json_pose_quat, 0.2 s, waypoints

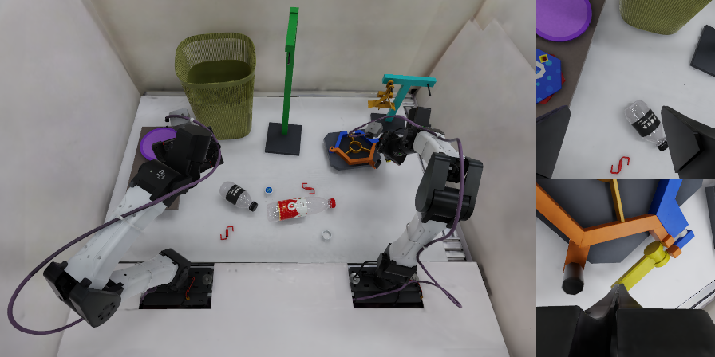R 402 -378 63, 45 23 -86, 81 -51 29, 0. L 271 236 263, 83 18 -53, 29 -95 12, 90. Camera -190 44 943, 50 -1 -87, -1 -100 0
{"right": {"position": [0.402, -0.378, 0.063], "rotation": [0.019, 0.829, 0.495, 0.259], "gripper": 0.000}, "left": {"position": [0.271, 0.236, 0.263], "rotation": [0.018, -0.861, -0.157, -0.483], "gripper": 0.090}}

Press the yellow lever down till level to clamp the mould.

{"right": {"position": [0.405, -0.382, 0.062], "rotation": [0.027, 0.822, 0.499, 0.273]}}
